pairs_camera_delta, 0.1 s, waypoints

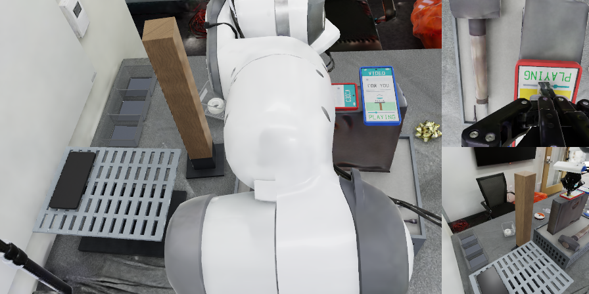R 167 -114 902, 20 59 78, 11 -81 58, 1. Camera 1066, -16 -56 -81

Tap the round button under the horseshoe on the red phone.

position x=-2 y=-5 z=-3 rotation rx=+1.7 ry=-0.2 rz=-0.1 grip=-1
